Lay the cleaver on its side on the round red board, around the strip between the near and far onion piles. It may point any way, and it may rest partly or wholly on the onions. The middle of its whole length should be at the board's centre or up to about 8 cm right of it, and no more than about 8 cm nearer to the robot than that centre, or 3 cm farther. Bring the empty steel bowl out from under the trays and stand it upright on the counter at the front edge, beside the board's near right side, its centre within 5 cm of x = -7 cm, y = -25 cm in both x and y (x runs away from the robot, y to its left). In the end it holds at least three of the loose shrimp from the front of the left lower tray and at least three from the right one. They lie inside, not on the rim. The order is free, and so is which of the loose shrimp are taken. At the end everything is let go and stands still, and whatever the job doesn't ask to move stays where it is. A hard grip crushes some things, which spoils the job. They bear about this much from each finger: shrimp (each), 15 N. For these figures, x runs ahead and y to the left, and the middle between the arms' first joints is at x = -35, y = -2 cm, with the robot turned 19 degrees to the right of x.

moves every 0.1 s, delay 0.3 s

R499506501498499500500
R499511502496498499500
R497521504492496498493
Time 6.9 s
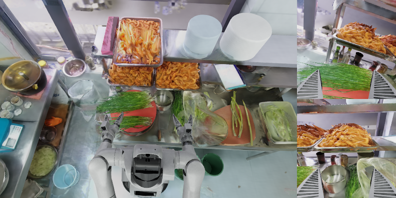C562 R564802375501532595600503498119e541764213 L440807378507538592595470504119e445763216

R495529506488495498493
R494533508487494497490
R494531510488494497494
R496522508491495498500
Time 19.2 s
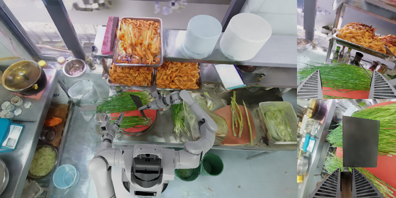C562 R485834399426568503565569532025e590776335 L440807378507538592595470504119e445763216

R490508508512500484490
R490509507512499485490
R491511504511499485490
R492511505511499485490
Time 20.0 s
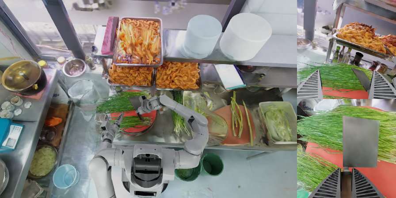C562 R480848399461590521586526544025e579777341 L440807378507538592595470504119e445763216

R496497509506500495490
R497496509505500495490e495473518
R497496509505500496490
R496495510505500496490
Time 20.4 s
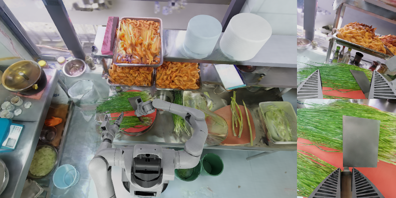C562 R479853399474592528588511546025e576770347 L440807378507538592595470504119e445763216

R497498508505500495490e490476515
R498496509504500497490
R498493509503499499523
R499495507502500500523e499492504
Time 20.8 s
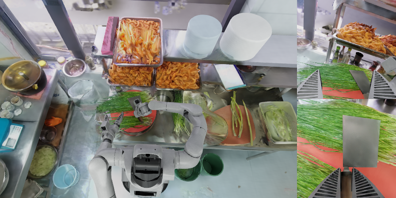C562 R479854399480593532589503546025e574763352 L440807378507538592595470504119e445763216

R500497505502500500522e500493503
R499496505502500500505
R499496504
R500497504
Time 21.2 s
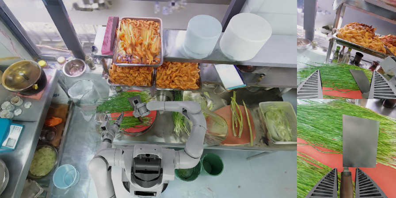C562 R478854400482592534589501546044e573759355 L440807378507538592595470504119e445763216

R500498503
R500499502
hold
hold
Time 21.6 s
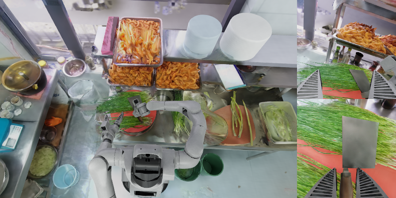C562 R478853401482592534589500546047e573758355 L440807378507538592595470504119e445763216

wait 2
R500490500
R500479500
R513470504499495500500e515467509
R527465510500491500500
R537478514501490499500
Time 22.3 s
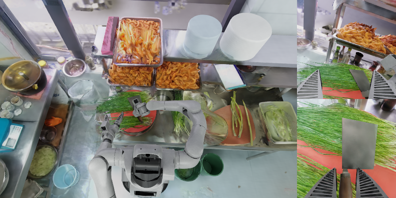C562 R478851401482592535588500547047e574756356 L440807378507538592595470504119e445763216

R538494513501489499500
R540503511501489498500e530482492
R529503507500493498500e520485495
R527499510501493499500
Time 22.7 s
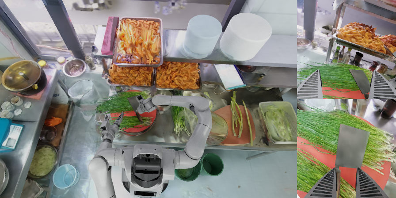C562 R487841404477592533582500557047e582745357 L440807378507538592595470504119e445763216

R532502510501490500500
R541505509500489499500
R529503506499493499500
R529502506500493499500
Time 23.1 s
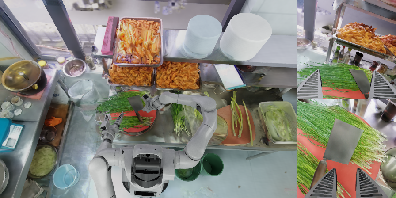C562 R499842407474591531573498568047e591741354 L440807378507538592595470504119e445763216

R534503509500491499500
R540505509500490498500
R528502507500494499500e513503489
R528502508500494499500e513504488
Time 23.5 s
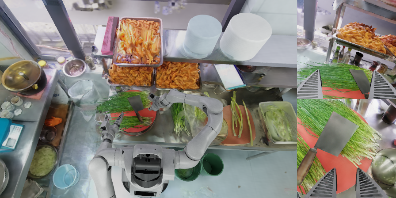C562 R510844410471591528563497577047e599739349 L440807378507538592595470504119e445763216

R533506507499491499500
R540508507499489499500
R526502508500493500500
R523505512501494500500
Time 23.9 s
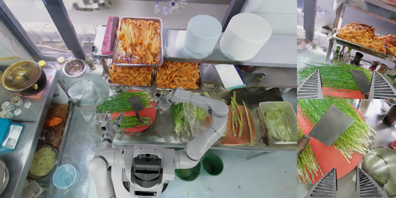C562 R522844413469592525553495585047e604738344 L440807378507538592595470504119e445763216

R527513514501491500500
R532517515501490499500
R520509510500494500500
R504514508e495513501
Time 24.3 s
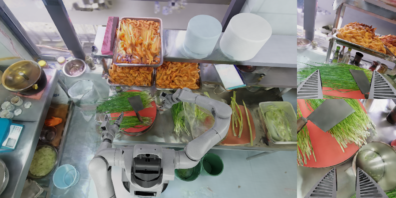C562 R533848416467592521541494591047e608738341 L440807378507538592595470504119e445763216

R496522508500499500500e490518505
R494527503
R495523502
R496517503
